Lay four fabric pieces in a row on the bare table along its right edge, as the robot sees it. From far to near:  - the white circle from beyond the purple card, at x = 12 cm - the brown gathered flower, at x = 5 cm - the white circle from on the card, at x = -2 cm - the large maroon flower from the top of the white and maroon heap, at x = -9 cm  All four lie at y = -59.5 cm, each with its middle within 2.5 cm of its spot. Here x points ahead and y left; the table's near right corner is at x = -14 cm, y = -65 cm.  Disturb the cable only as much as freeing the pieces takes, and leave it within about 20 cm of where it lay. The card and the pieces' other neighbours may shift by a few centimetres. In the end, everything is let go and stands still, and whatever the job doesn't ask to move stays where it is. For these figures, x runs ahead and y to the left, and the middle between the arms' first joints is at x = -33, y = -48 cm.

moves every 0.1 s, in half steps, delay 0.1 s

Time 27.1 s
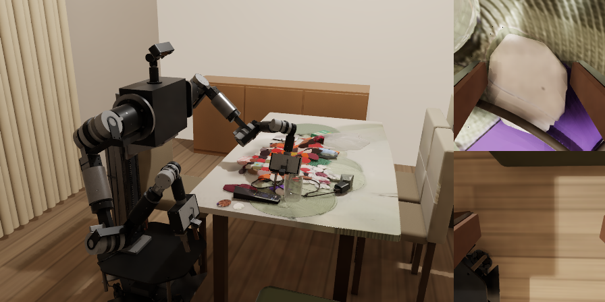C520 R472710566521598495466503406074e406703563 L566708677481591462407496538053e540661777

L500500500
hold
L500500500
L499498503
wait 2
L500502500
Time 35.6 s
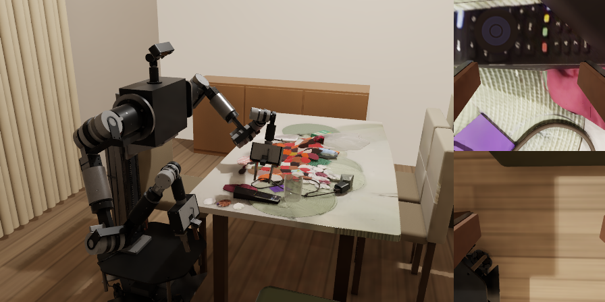C520 R472710566521598495466503406074e406703563 L546693673484593467406496534063e538660771

L721508595501436497500e545478579
L747492656501428496500e545466595
L695492623499442496500e533474575
L676480647498444494500e530470577
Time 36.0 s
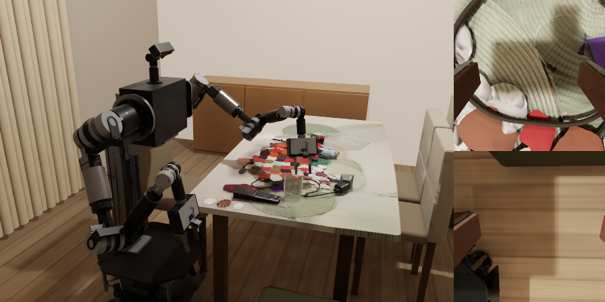C520 R472710566521598495466503406074e406703563 L598693699505593465402498482063e547654789

L679476657496440495500e526470578
L579486578497474499500e511484536
L510496511
hold
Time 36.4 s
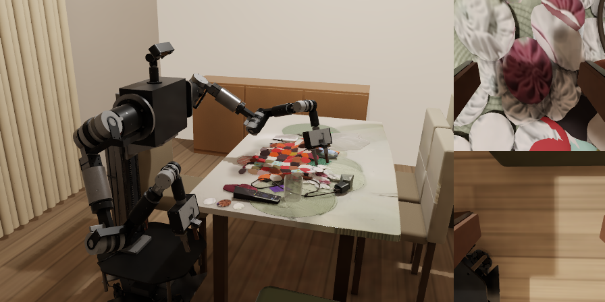C520 R472710566521598495466503406074e406703563 L624690721517592466411500454063e551650800

hold
hold
L504530499e495514498
L507586495e485538495
L502594495e483540493
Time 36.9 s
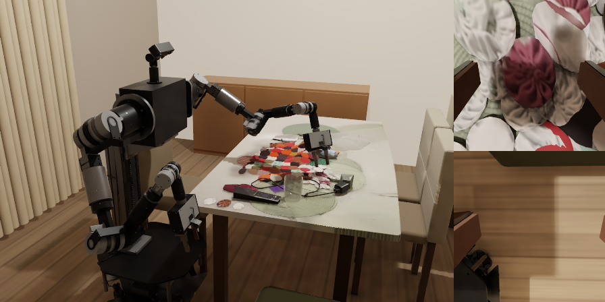C520 R472710566521598495466503406074e406703563 L624696720518592466411500454063e550651799

L497546499e490520497
L498508501
hold
hold
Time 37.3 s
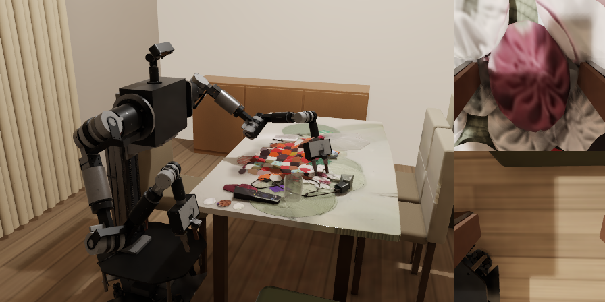C520 R472710566521598495466503406074e406703563 L624704720517592466411500454063e548656799

hold
L498502501501502497500
L498504501
hold
L498504501
L498504501
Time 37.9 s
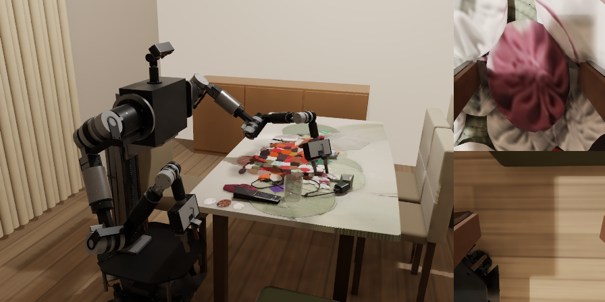C520 R472710566521598495466503406074e406703563 L624705720518592466411501455063e548656799

hold
L500502500
L500504500
hold
hold
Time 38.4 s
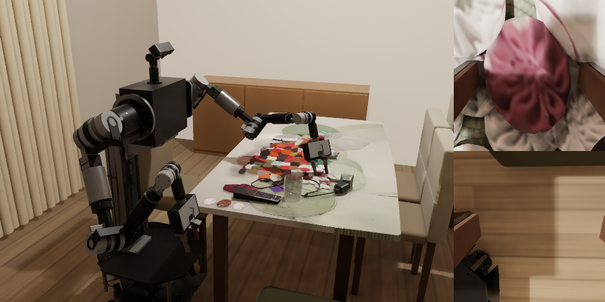C520 R472710566521598495466503406074e406703563 L624706720518592466411501455063e548657799

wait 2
L500500500500502500495
L500500500500502500495
L500500500500500500492
L500500500500500500492
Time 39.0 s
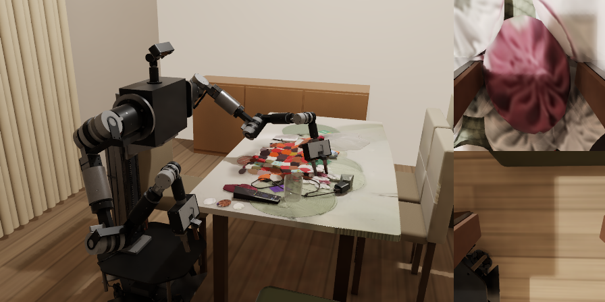C520 R472710566521598495466503406074e406703563 L624706720518592466411501455058e548657799

L500500500500500500492
L500500500500500500492
L500500500500500500492
L500500500500500500492
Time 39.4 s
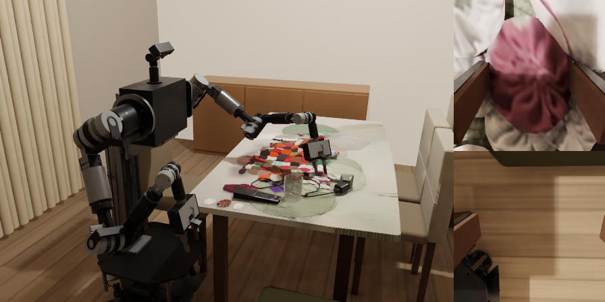C520 R472710566521598495466503406074e406703563 L624706720518592466411501455047e548657799

L500500500500500500492
L500500500500500500494
L500500500500500500495
L500500500500500500495
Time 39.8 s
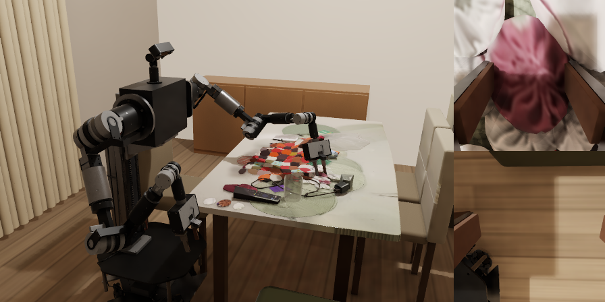C520 R472710566521598495466503406074e406703563 L624706720518592466411501455042e548657799

L500500500500500500506
hold
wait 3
L498482501
L497464499
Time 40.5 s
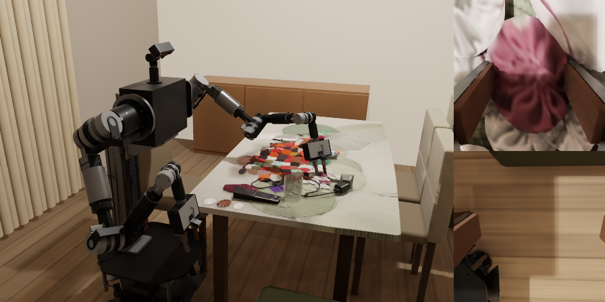C520 R472710566521598495466503406074e406703563 L624705720518592466411501455042e548656799

L480442490499506503500
L458428483499514503500
L441432477497522499500
L429440473496528499500
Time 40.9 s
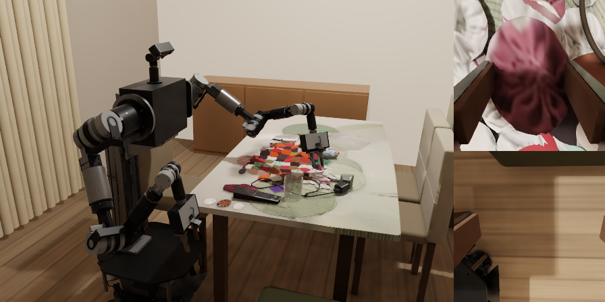C520 R472710566521598495466503406074e406703563 L617692718514592464407499462042e550653799

L426444471496528501500
L426442471498528501500
L425442469498528501500
L425442469498528501500
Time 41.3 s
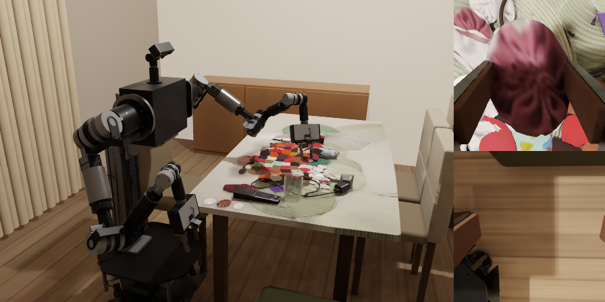C520 R472710566521598495466503406074e406703563 L600680712505592460401498483042e550652799

L426442471496528501500
L425442469496528501500
L429446473497526499500
L433448473497526499500e495490463
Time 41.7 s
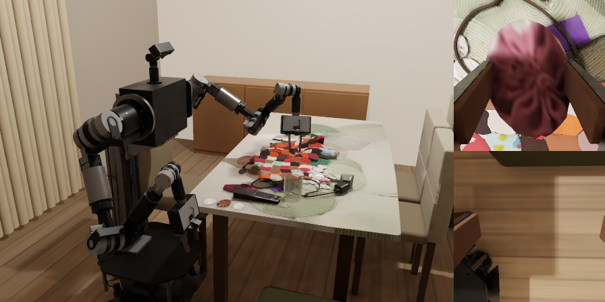C520 R472710566521598495466503406074e406703563 L583667705495591459400497505042e551648795

L465470485498514501500e494496472
L492492494
hold
hold
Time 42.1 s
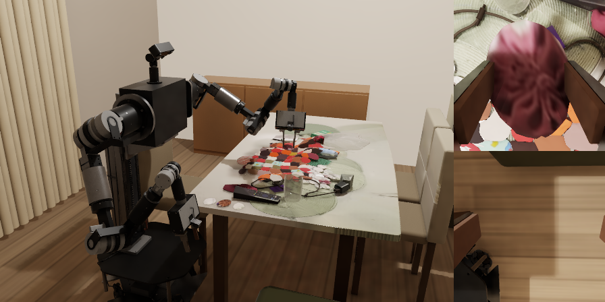C520 R472710566521598495466503406074e406703563 L577662703491591458401497514042e550647791

hold
L481514483502508499500e496504489
L423550440503530501500e483520457
L348590395504556505500e462540422
L279612371504576505500e441550396
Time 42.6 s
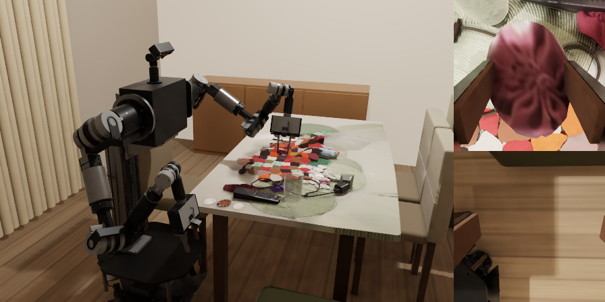C520 R472710566521598495466503406074e406703563 L564670693484591462405496530042e547651784

L229612372498588505500e424552383
L201596390494592506500e409548382
L203568417490588508500e404536386
L234542447486576509500e409526405
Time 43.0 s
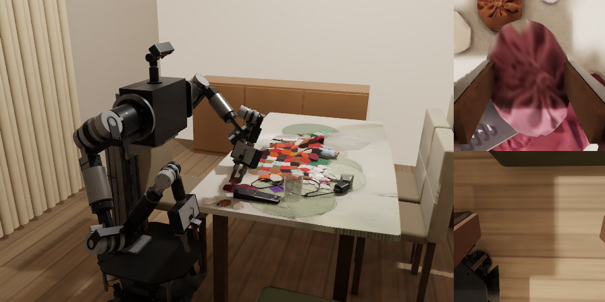C520 R472710566521598495466503406074e406703563 L504692667460589479445495583042e531661760

L296522471487558507500e424516430
L379508488492534503500e453506457
L456500497496512501500e482502485
L493500498
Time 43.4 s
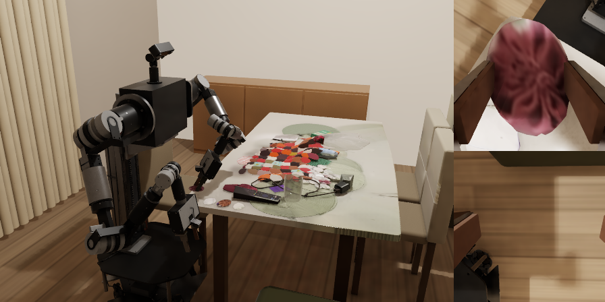C520 R472710566521598495466503406074e406703563 L467696661451586489479500598042e517664747

hold
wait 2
L502522499e490516501
L502564499e470544511
L498570501e466548512
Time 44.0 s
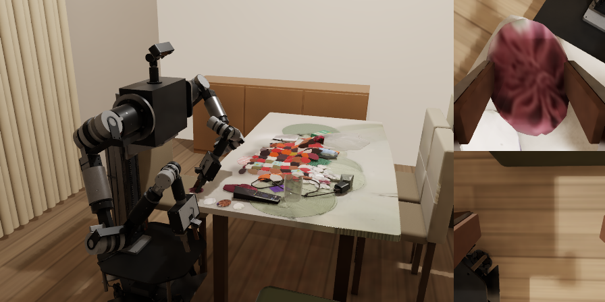C520 R472710566521598495466503406074e406703563 L467701661451586489479501598042e515666747

L494534502e482522504
L496506501
hold
hold
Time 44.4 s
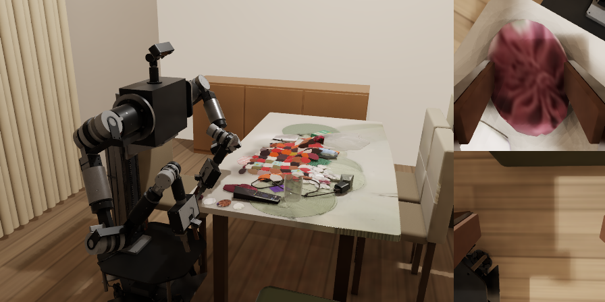C520 R472710566521598495466503406074e406703563 L467707661450586489479501598042e512672748

hold
L500500500502500499516
L500500500502500499516
L500500500500500500505
hold
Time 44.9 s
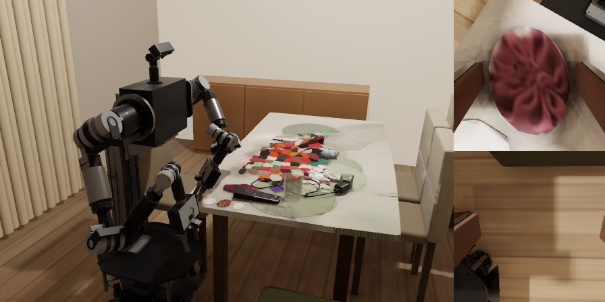C520 R472710566521598495466503406074e406703563 L467707661450586489479500598057e512671748

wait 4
L502480499
L503460501
L516438509501494497500
L531422516501490496500
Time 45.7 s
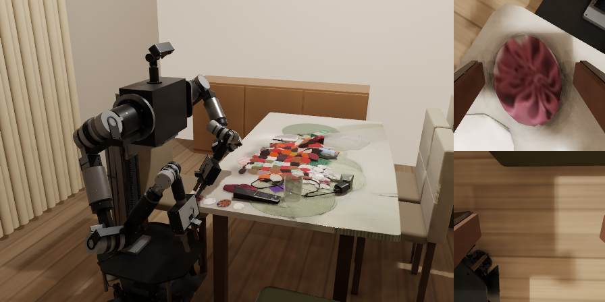C520 R472710566521598495466503406074e406703563 L468701662451586489478499598057e514668748

L543424521501488496500
L552428526500484494500
L544442522500486494500
L532458518501492497500
